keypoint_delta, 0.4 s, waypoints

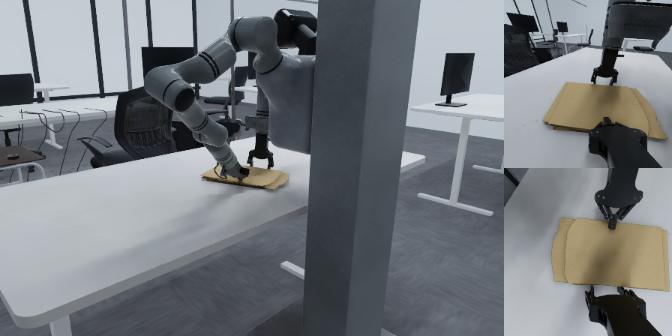R 32 426 1421, -6 100 0, -94 -6 34, 63. L -38 418 1279, 25 63 74, 94 1 -33, 0. Camera 445, 0 29 96, 100 0 0

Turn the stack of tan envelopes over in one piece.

R523497500455503470458482493 L498502497499502499499502499
